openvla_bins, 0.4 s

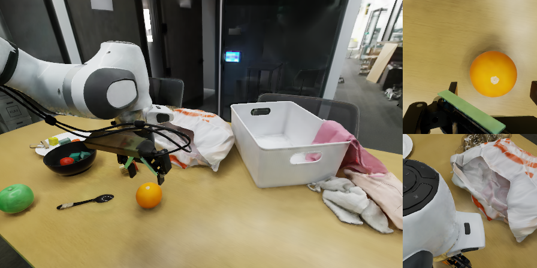R -149 127 547, 3 89 45, -93 -13 33, 88. Camera 455, -3 -89 -46

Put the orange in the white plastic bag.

128 128 128 128 128 128 255
